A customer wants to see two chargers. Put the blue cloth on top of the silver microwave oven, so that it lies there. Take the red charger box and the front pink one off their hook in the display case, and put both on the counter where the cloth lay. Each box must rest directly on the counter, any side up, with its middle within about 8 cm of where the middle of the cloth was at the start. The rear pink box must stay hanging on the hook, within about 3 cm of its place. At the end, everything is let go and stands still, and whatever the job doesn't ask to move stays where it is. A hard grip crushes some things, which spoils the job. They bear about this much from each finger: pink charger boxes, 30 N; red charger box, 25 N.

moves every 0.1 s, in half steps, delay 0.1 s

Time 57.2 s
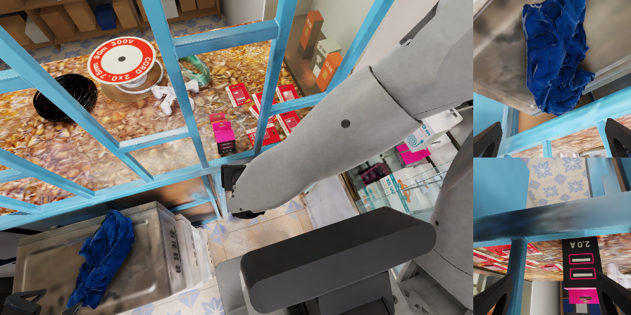C565 R503659314497577564400500495073e565530304 L396656227501591542406487531089e439519158

hold
hold
hold
hold
hold
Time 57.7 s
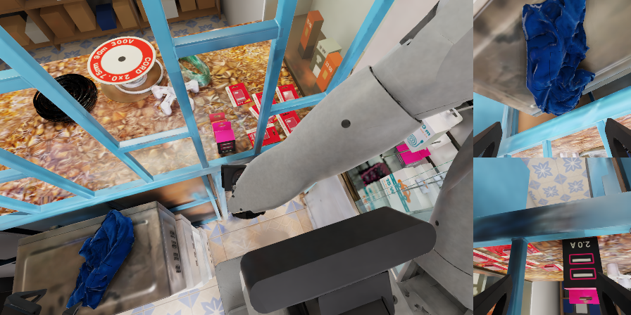C565 R503659314497577564400500495073e565530304 L396656227501591542406487531089e439519158

hold
hold
hold
hold
hold
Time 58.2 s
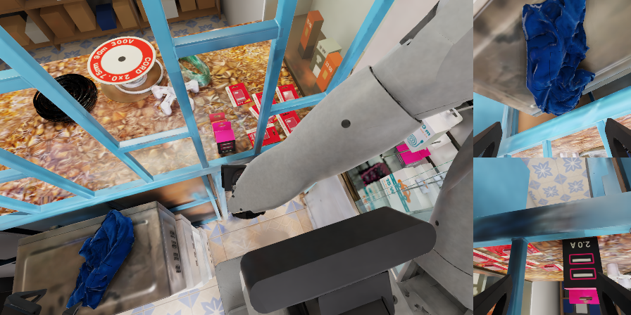C565 R503659314497577564400500495073e565530304 L396656227501591542406487531089e439519158

done
